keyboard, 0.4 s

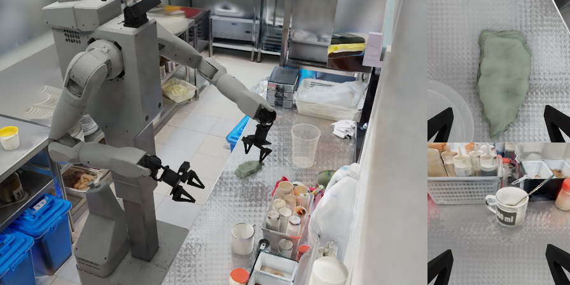R -65 1121 1286, 87 36 -35, -37 0 -93, 89. L 193 1225 1674, -26 94 -22, -65 0 76, 90. Camera 1302, 0 56 83, 100 0 0

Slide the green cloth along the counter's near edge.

R> x1 L> a8 f28 s7 e2
